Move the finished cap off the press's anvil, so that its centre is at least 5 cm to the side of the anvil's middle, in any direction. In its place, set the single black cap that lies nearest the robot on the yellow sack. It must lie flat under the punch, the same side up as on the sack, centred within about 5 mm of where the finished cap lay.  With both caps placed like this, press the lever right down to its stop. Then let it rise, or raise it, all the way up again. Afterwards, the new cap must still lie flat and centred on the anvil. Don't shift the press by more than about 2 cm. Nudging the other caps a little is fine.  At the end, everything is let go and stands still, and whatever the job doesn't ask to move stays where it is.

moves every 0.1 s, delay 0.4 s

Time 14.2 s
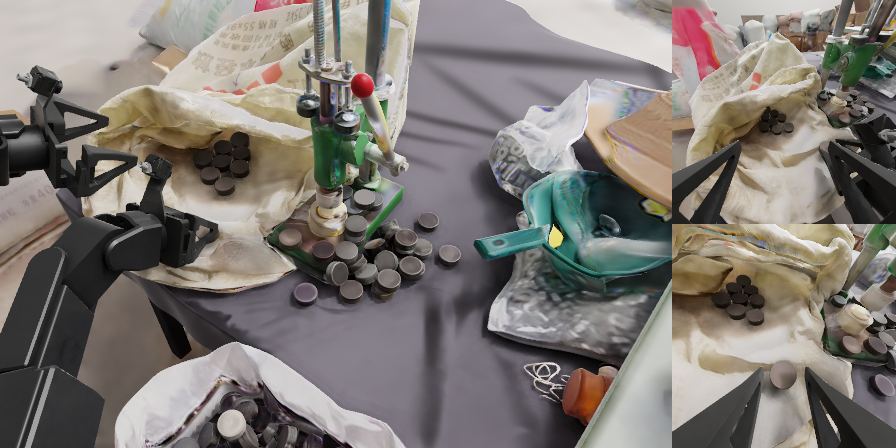C549 R457654390550555568585484450045e439627282 L431625403576535555558501419099e330638344

R499513498e504498501
R499511498e505497502
R501505498
R503502498
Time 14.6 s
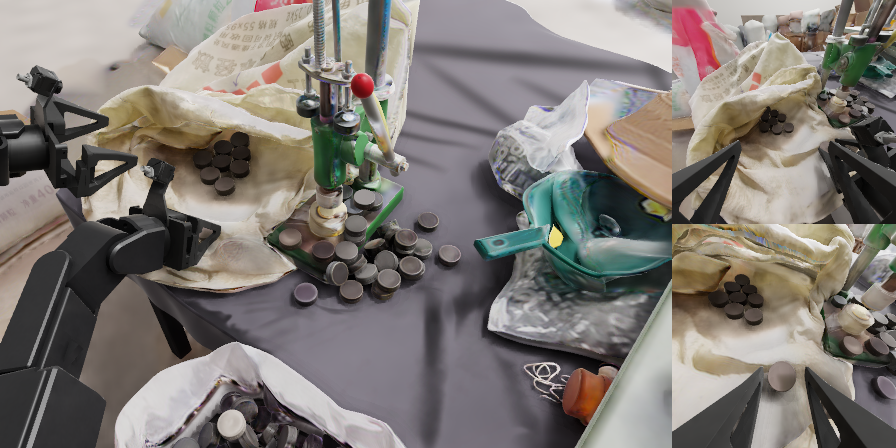C549 R457656390550554568585483450045e440627282 L431625403576535555558501419099e330638344

R502502498499501500495
R502502498499501500495
R501502499499500500492
R501502499500500500492
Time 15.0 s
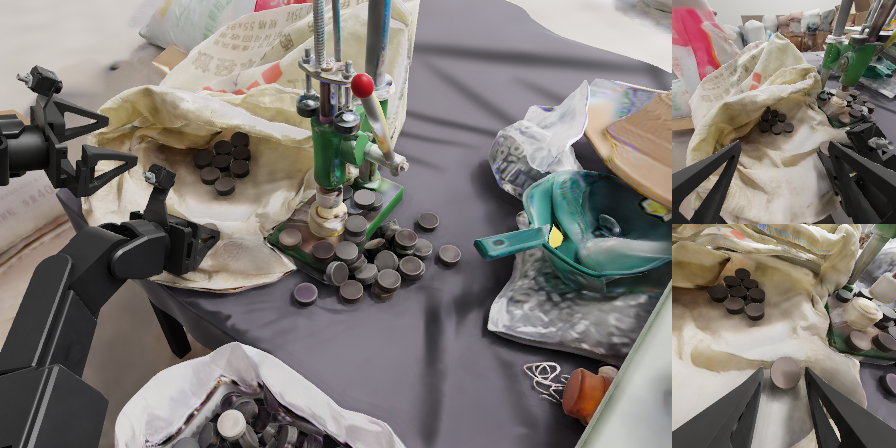C549 R457658390549555568586484451045e440626282 L431625403576535555558501419099e330638344

R502502499500500500492
R501502499499500500492
R501502499499500500492
R501501499500500500495
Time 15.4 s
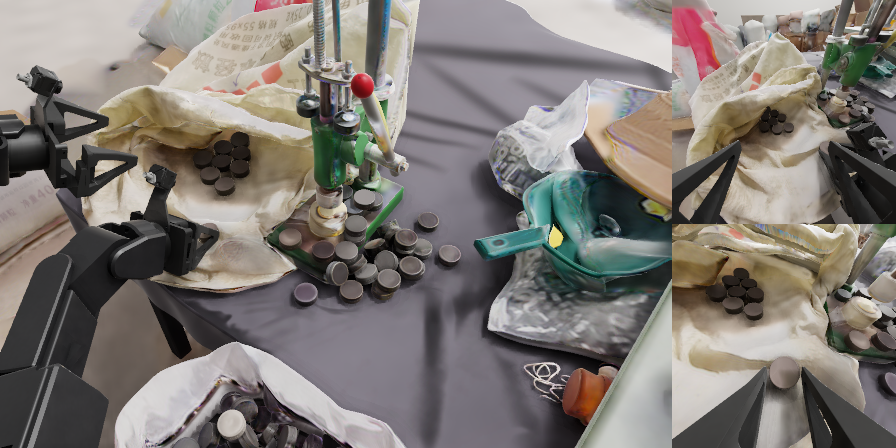C549 R457658390550555567585484450036e440626282 L431625403576535555558501419099e330638344

R500501499500500500495
R500502499499500500506
hold
hold
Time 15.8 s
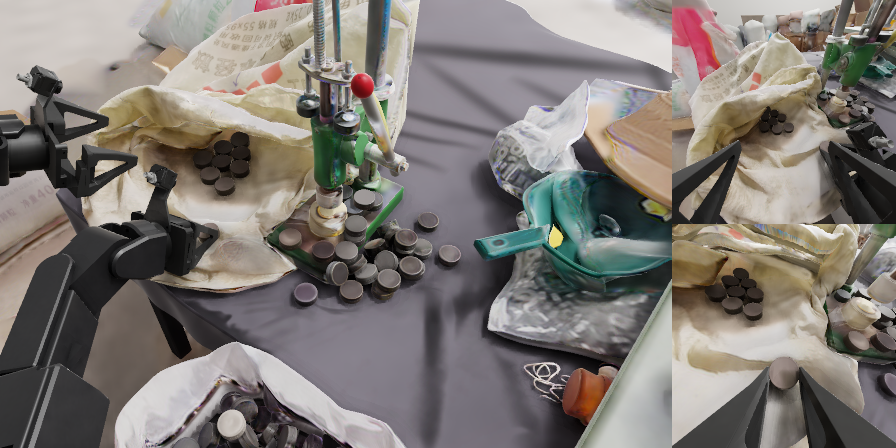C549 R457658390550555567585484450032e441626282 L431625403576535555558501419099e330638344

hold
hold
hold
R500493500
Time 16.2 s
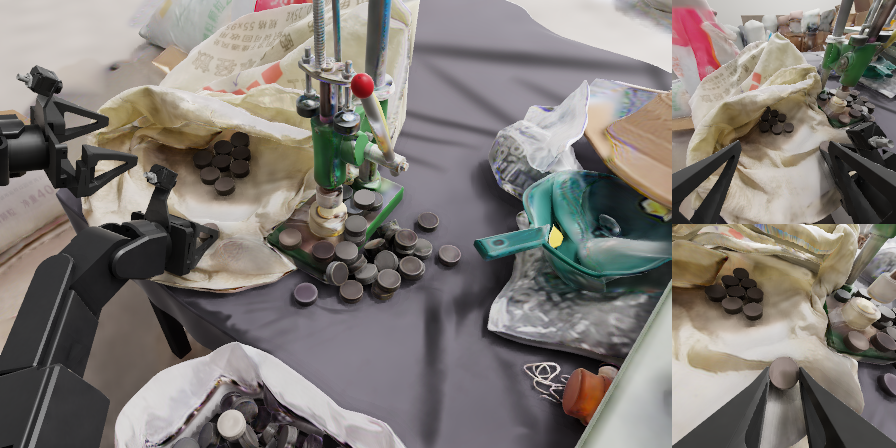C549 R457658390550555567585484450032e441626282 L431625403576535555558501419099e330638344

R500485500
R499466500
R500448502503500500500
R515442503510498500500
R528448501513497501500
R540473488510500503500
R542485487509501502500
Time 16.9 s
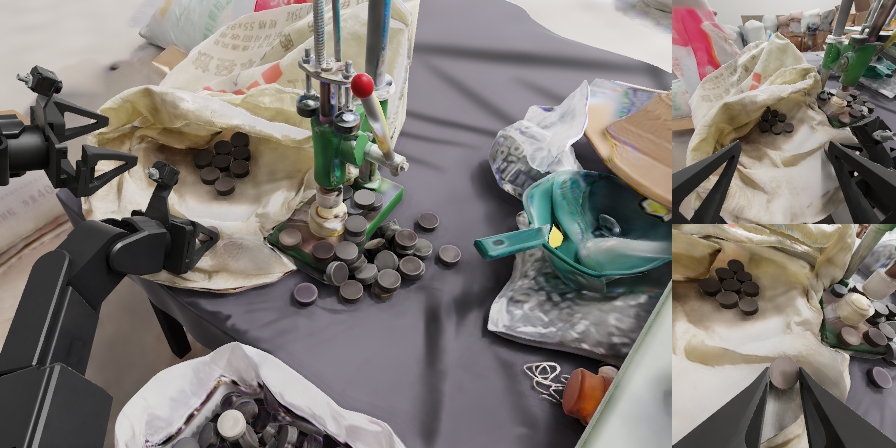C549 R458655387550560563585482450032e444625281 L431625403576535555558501419099e330638344

R534490490508500502500
R531488493509499503500
R534489492509500503500
R537491490508501502500
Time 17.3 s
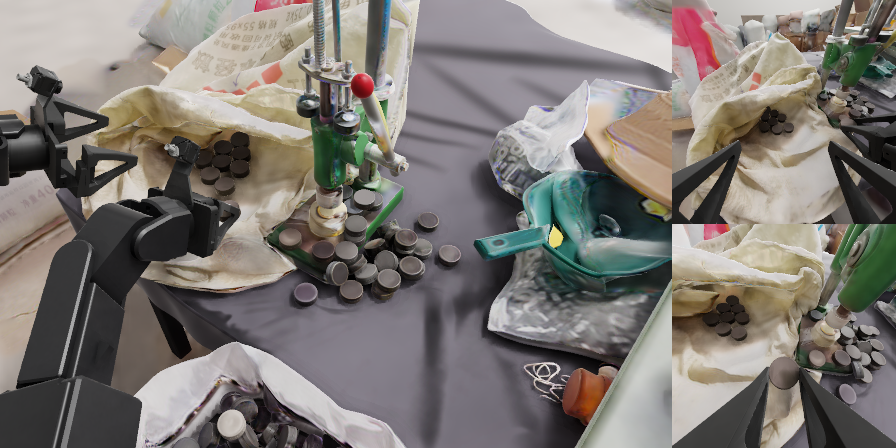C549 R469643385547553571586489451032e452623276 L431625403576535555558501419099e330638344

R534500494505501501500
R528506498
R522507500
R513501501
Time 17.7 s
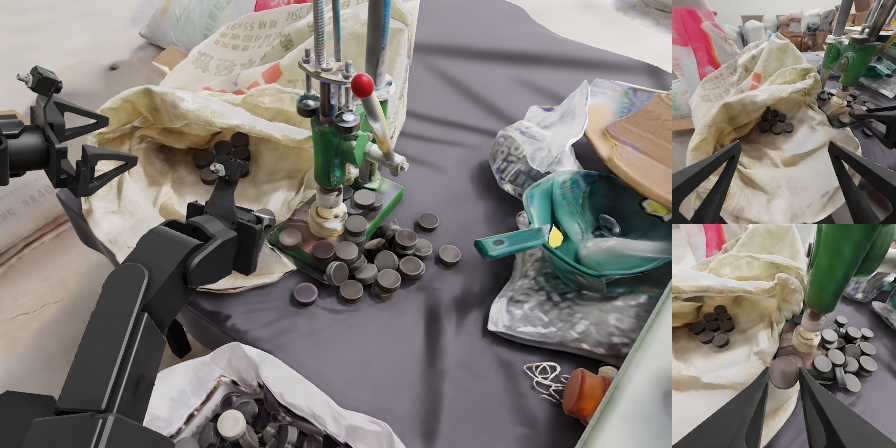C549 R482642381543548577588497452032e457622268 L431625403576535555558501419099e330638344

R511499505
R509497510
R508497512
R504496513
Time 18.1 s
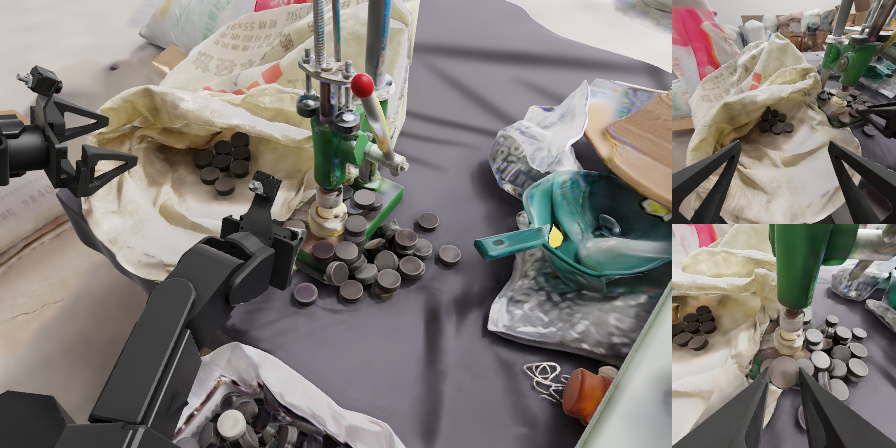C549 R491646379543547577588498452032e460620266 L431625403576535555558501419099e330638344

R499494515503500501500
R497493515503500501500
R498491516503499501500
R498491516503499501500
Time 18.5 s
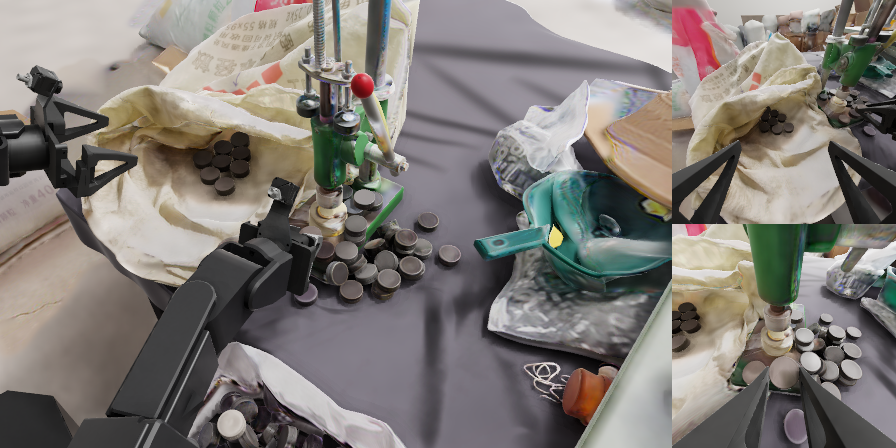C549 R496649379545547576587497451032e461619267 L431625403576535555558501419099e330638344

R498491514503500501500
R495491511503500501500
R494491510504500501500
R494490509504499501500
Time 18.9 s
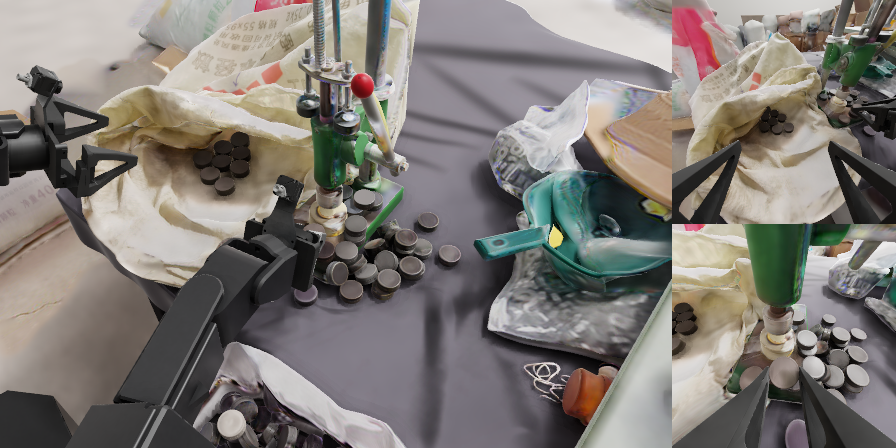C549 R497650381544547576587497451032e461618270 L431625403576535555558501419099e330638344

R493491509503499501500
R494491508503500501500
R494492507
R497494504
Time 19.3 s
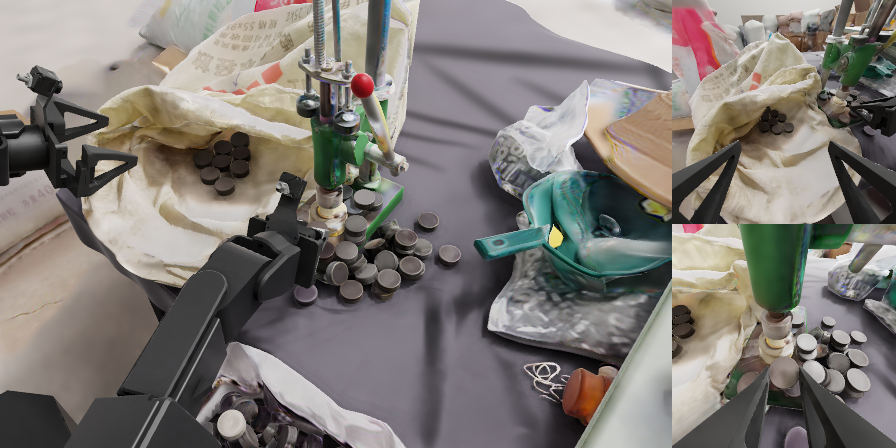C549 R498650382545547576587497451032e461617271 L431625403576535555558501419099e330638344

R499496502
R499497501
R499497501
R499498501
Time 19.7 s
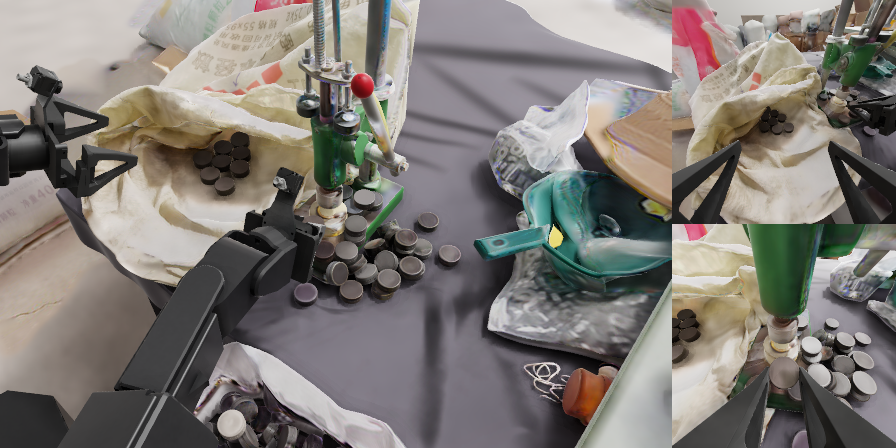C549 R497649384544546577587499451032e461617272 L431625403576535555558501419099e330638344

hold
hold
hold
R500500504
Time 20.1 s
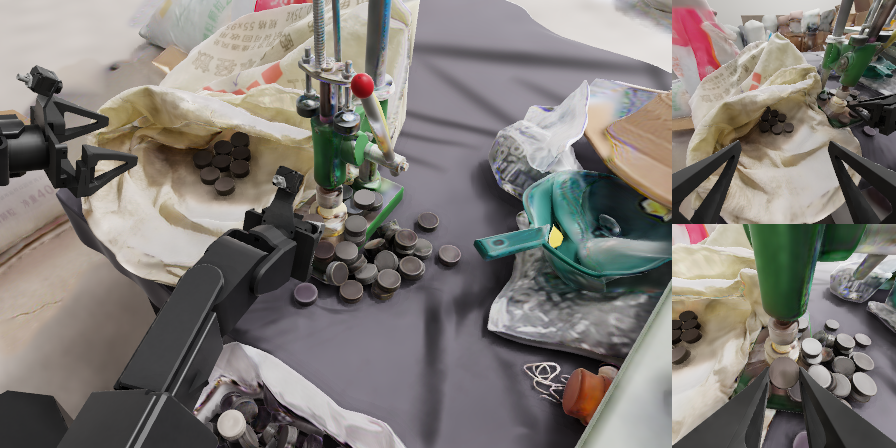C549 R496648384544545577587499451032e461617272 L431625403576535555558501419099e330638344

R501500507
R503500509
R506503508
R509507507
R509508508
R508507504
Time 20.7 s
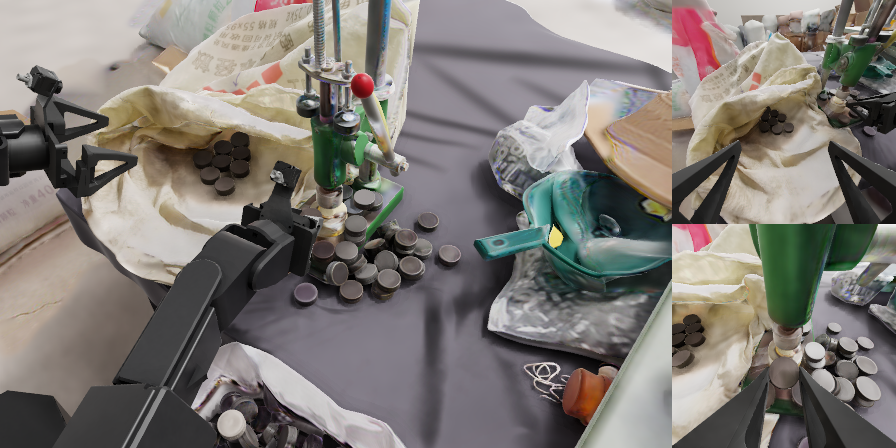C549 R496647386544544578587499451032e460617274 L431625403576535555558501419099e330638344

R509502505
R510501505
R507501504
R505502504
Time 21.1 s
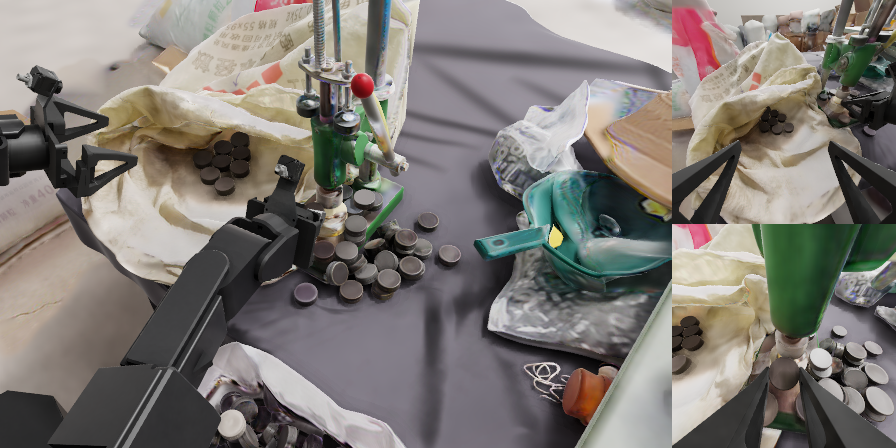C549 R497648390543545578588499452032e461615277 L431625403576535555558501419099e330638344

R506502505
R505502504
R505503504
R504503505
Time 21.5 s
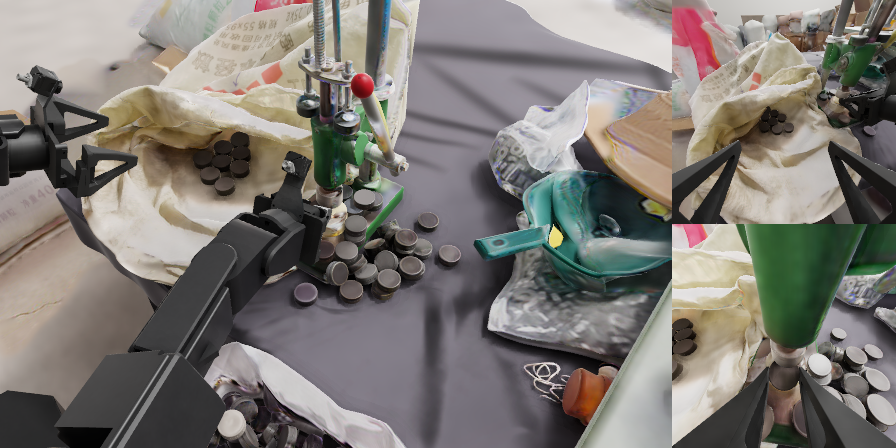C549 R499649391544545578587499451032e461614280 L431625403576535555558501419099e330638344

R503502504
R502501503
R501500502
hold
